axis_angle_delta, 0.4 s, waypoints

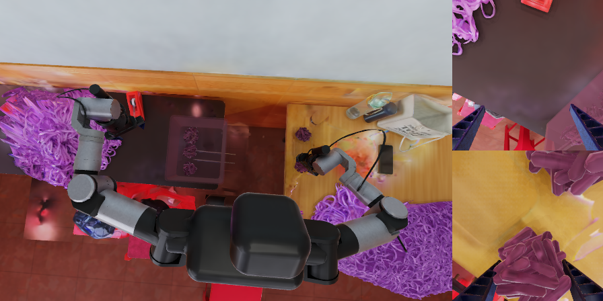R 262 -337 1, 2 1 -100, -64 -77 -2, 71. L 337 515 199, -7 4 -100, 55 -83 -7, 102. Camera 195 70 1154, 10 1 -100, 8 -100 0

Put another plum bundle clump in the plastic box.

right position: 0.0 10.4 6.5; rotation: 0.13 -0.09 0.99 24.3; gripper: 3.0
left position: 0.0 0.0 0.0; rotation: 0.66 0.25 0.71 0.1; gripper: 10.3
